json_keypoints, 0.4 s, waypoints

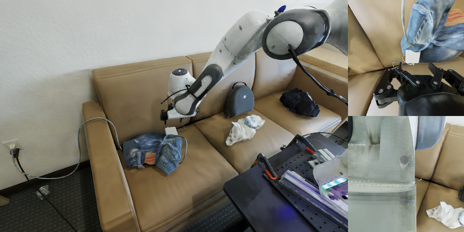R 632 265 172, 9 0 -100, 24 97 2, 88. Camera 43 607 835, 64 -38 -67, -46 -89 6
{"arm": {"points": [620.5, 265.9, 291.0, 618.7, 212.9, 170.5, 644.5, 318.1, 172.6]}}

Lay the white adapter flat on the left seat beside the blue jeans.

{"arm": {"points": [623.9, 266.7, 281.1, 620.1, 212.2, 161.5, 647.1, 316.4, 161.6]}}
